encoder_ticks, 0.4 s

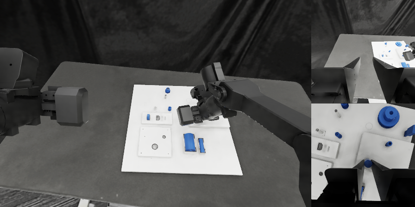R joints 16 128 102 -44 0 0, 492 -109 46, 34 10 -94, 28 -96 0, 13. L joints 0 69 73 -44 0 -1, 351 249 283, 77 0 -63, 1 -100 1, 30. Camera 143 35 547, 62 3 -78, 8 -100 2
2227,3500,3211,1547,2047,2045,13,2049,2830,2879,1553,2051,2039,30

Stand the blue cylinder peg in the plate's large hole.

2228,3489,3247,1502,2047,2045,7,2049,2830,2879,1553,2051,2039,30
